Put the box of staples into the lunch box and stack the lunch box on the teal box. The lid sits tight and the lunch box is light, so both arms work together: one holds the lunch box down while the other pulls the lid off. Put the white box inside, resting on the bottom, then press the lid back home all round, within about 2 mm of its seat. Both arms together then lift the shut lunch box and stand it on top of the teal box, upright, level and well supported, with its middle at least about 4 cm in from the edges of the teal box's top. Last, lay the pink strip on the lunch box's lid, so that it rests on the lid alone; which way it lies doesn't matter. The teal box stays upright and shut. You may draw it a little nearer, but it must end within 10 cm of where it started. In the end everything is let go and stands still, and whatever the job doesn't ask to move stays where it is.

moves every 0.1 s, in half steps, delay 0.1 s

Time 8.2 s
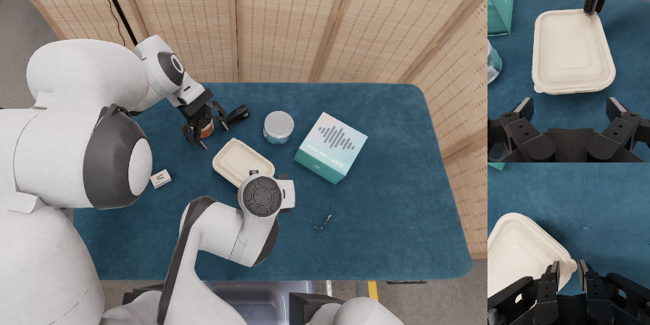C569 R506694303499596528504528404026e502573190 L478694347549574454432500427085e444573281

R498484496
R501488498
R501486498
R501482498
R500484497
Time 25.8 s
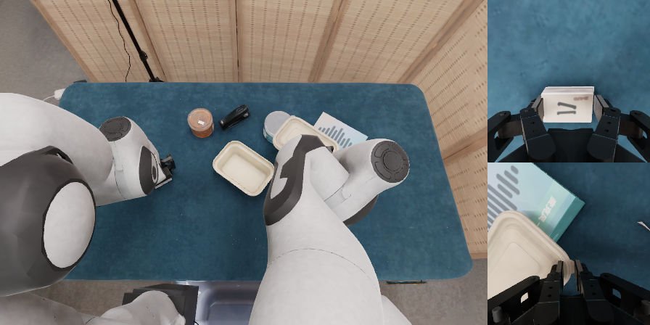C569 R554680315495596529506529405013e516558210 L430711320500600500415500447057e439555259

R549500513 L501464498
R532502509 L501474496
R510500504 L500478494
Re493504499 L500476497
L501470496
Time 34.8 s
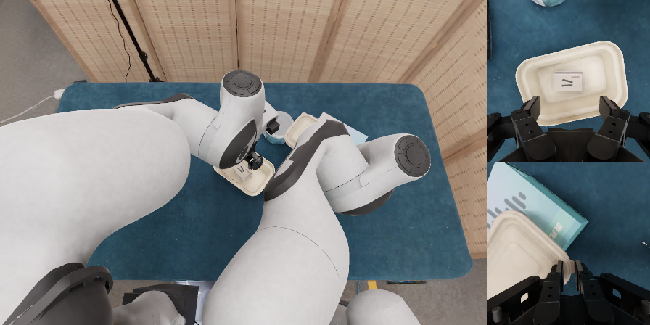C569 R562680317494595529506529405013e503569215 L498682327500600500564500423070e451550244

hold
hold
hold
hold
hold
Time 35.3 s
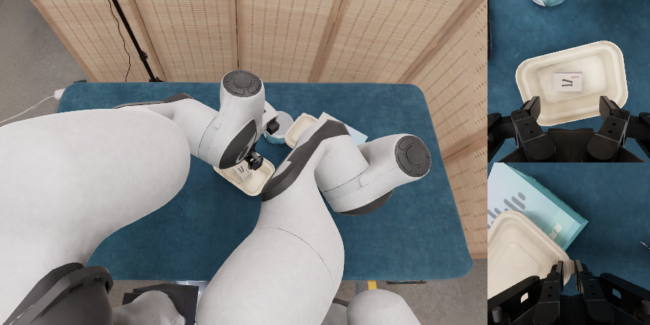C569 R562680317494596529506529405013e501570215 L498682327500600500564500423070e451550244

hold
hold
hold
L496476517493512496460
L490452533487522494460
R470500492 L486448544482524493461
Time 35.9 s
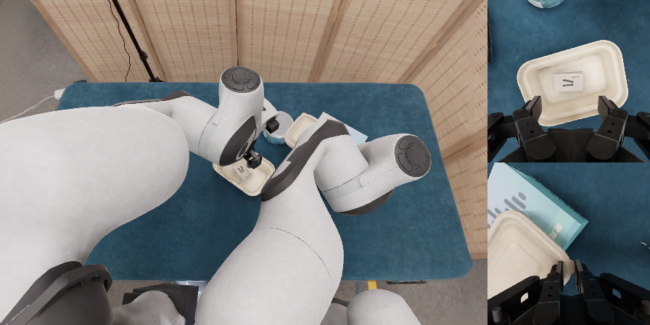C569 R562680317494595529506529405013e501571214 L498679329501600498559497419062e451550245

R441500486 L490466536484524494470
R436500482 L498488524485520495479
R443500480 L496492526488518495488
R446500483 L494490529487520494500
R434498485498500499490 L492492530487520494500
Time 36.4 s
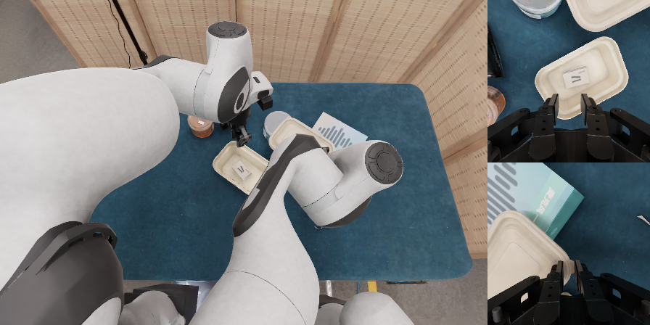C569 R549681314494596529507529405013e499574203 L495672337504599485541485410027e451552250

R458498487 L497496521493512496500
R461500484 L500498518493512496500
R452502485 L497496519488518495500
R428500483 L492496533484520494500
R455500488 L495498524491510495500
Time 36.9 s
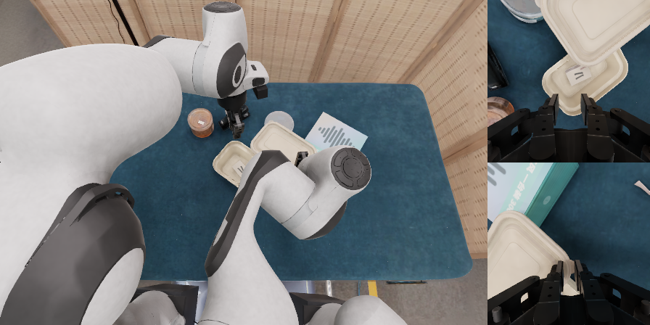C569 R534681310494596528507528404013e499577192 L493671343504597475526475407027e452556257

R464500487 L500498518493510496500
R455500488500500500490 L497496519491518495500
R428500483 L494496532487522494500
R455500485 L495500524490512496500
R465502488 L503500505
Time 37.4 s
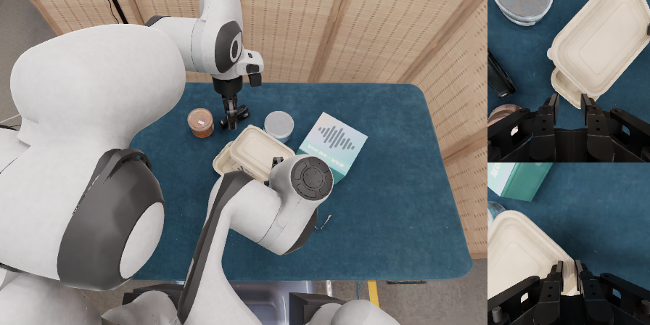C569 R520681306494596529508529405013e500580182 L490670350504594466513466407027e453561265

R454502489 L507498495
R440504487497498500490 L503498497
R454518486
R472534492
R484546500 L503512500
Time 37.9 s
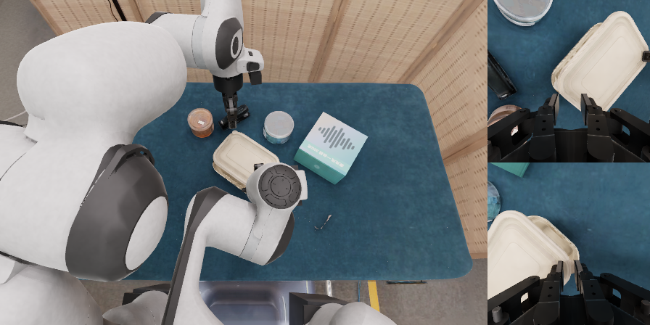C569 R508684303495596527508528404013e501582177 L491670350504594465512465407027e454563267

R492550501 L502524501
R500536503 L502538501
R500524503 L500540500
R497512503 L500538500
R499512502 L502532501
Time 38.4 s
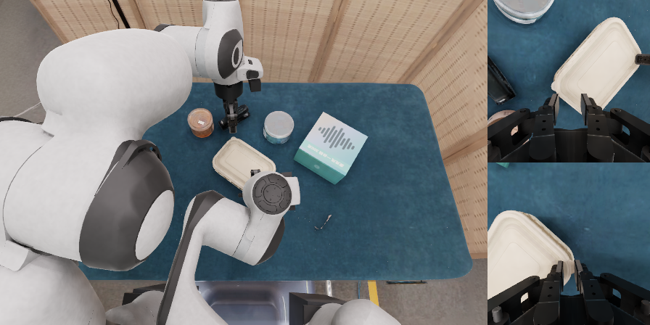C569 R507694303495596527508528404013e497585181 L491678350504594465512465407027e455564269

R499508502 L503528503
R499504502e498506499 L503514500
R498504499 L503512500
R498504499 L500512500
R498506499 L500516500
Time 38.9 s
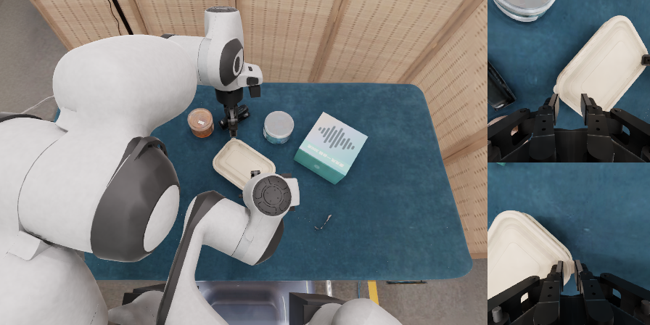C569 R507695303495596528508528404013e496586182 L491683350504594465512465407027e455566271

R499506502 L502516501
R499506502 L502514501
R499504502 L502514501
R500502500 L502512501
L502504501
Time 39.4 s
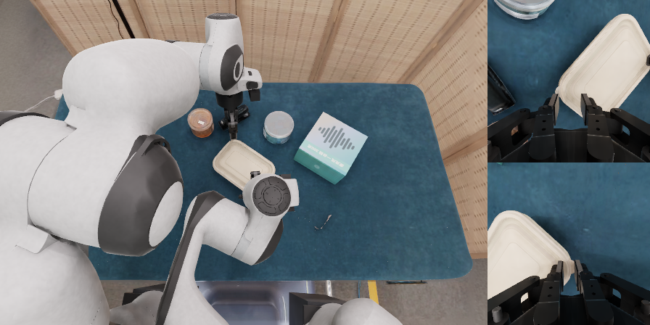C569 R507696303495596527508528404013e495587182 L491687350504594465512465407027e456568272

hold
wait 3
L502520501
L500540503
L500544503
L500532503
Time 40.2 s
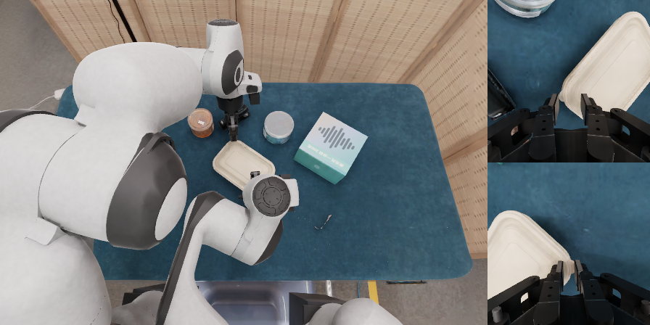C569 R507697303495596528508528404013e495587182 L491692350504594465512465407027e457569274

L500514503
L502514501
L502518501
L502518501
L501506498501500498472
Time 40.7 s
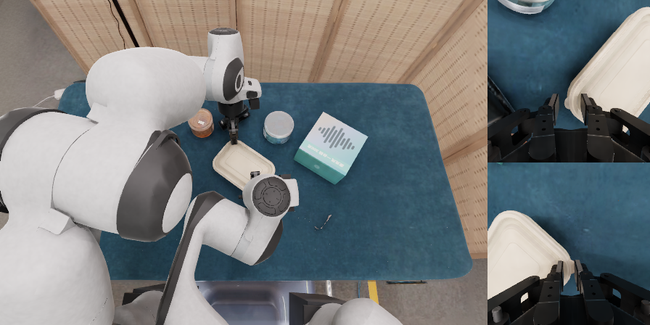C569 R507697303495596528508528404013e495587182 L491697350504594465512465407027e457572276

L501498496501500498472
L501498496502500501475
L499502502502500501484
L499502502502500501487
L499502502500500500487
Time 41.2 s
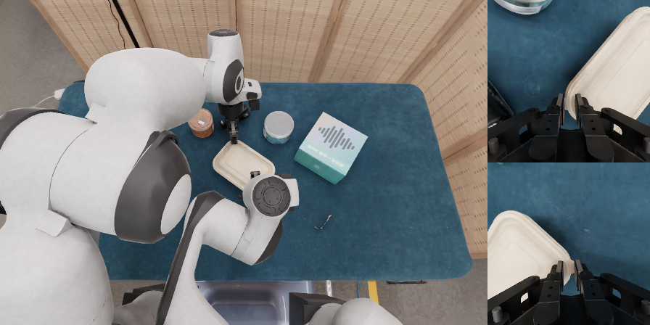C569 R507697303495596528508528404013e495587182 L491697349504594465511465407013e457571275

R498502499 L499504502500500500487
R498504499 L499508502
R498504499 L499508502
R498504499 L500506503
R498498499 L500500503
R498492499 L499494502
R498484499 L499486502
R498478499 L500480500
R498474499 L500476500
R500476497 L500478500
R500474497 L500476500
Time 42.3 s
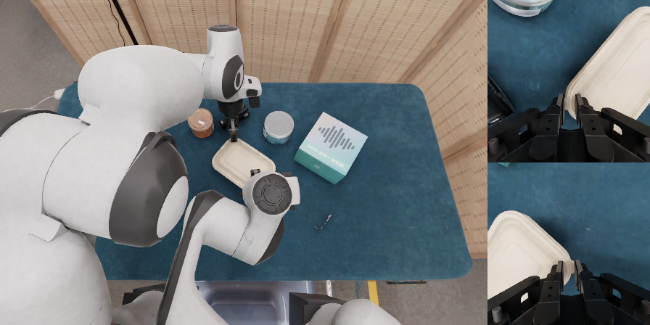C569 R507693303495596528508528404013e497585181 L491693349504594466511465407013e457570274

R498472499 L500474500
R498482499 L500484500
R500494497 L500494500
hold
hold
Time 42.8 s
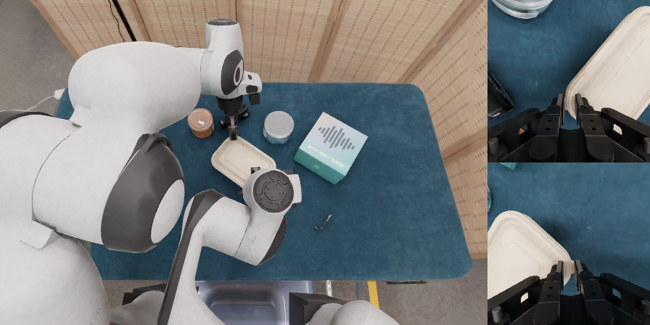C569 R507689303495596528508528404013e499584179 L491690349504594465511465407013e456568272

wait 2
R506466500 L507468504
R511436502 L513436503
R519412503 L519412506
R520414501 L521414503
R540442506498494499490 L536444504499494502490
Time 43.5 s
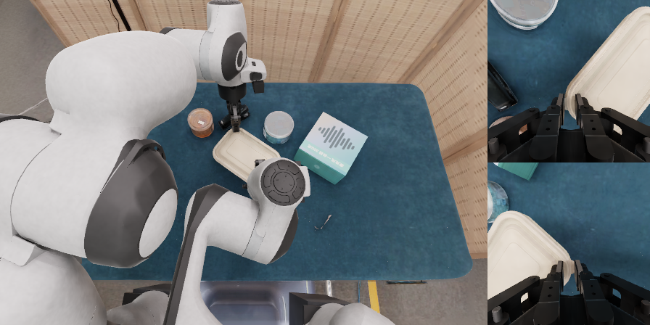C569 R510676304494596528508529405013e503581176 L494676350505594466511466407013e455565269

R557466510500490500490 L544468507499490502490
R560484513500490500490 L546486508500490500490
R558490516499490502490 L543494511500490500490
R558494518500488500490 L542496513500488500490
R567500518500488500490 L550504512500488500490
